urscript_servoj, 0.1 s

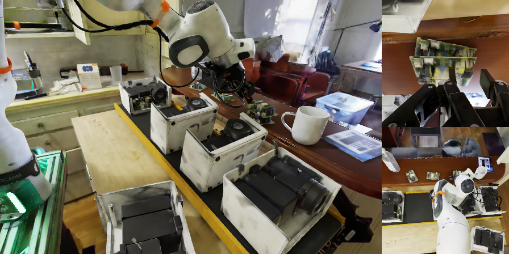R joints 0 15 -2 -113 23 165 -30, 742 -27 238, 59 8 -80, -14 99 0, 38. Camera 313 -607 496, 32 81 -49, 94 -35 3
servoj([0.0025, 0.2685, -0.0349, -1.9702, 0.3987, 2.8711, -0.5218])
rq_move(147)

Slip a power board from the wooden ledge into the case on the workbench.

servoj([0.0181, 0.3107, -0.0460, -1.9333, 0.3692, 2.8613, -0.4881])
rq_move(149)
